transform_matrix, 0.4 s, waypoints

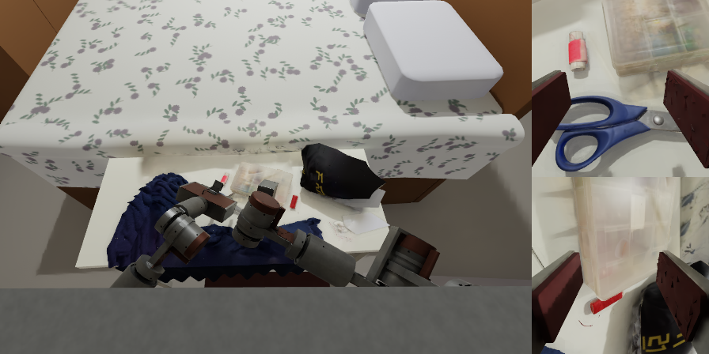R 430 -11 75, 65 -18 -73, 70 -22 68, 47. L 452 143 73, 61 -25 -75, -44 -90 -6, 56. Base. Head 0 60. Camera 66 0 827, 51 0 -86, 0 -100 0
right matrix: 0.288 0.699 0.655 0.430 0.958 -0.222 -0.184 -0.011 0.017 0.680 -0.733 0.075; gripper: 0.047
left matrix: 0.654 -0.442 0.614 0.452 -0.367 -0.895 -0.252 0.143 0.661 -0.061 -0.748 0.073; gripper: 0.056
base: 0.000 0.000 0.000
head: -0.001 1.049

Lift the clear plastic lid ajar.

right matrix: 0.288 0.699 0.655 0.429 0.958 -0.222 -0.184 -0.009 0.017 0.680 -0.733 0.073; gripper: 0.046
left matrix: 0.666 -0.383 0.640 0.454 -0.300 -0.923 -0.240 0.141 0.683 -0.032 -0.730 0.070
head: 0.000 1.047
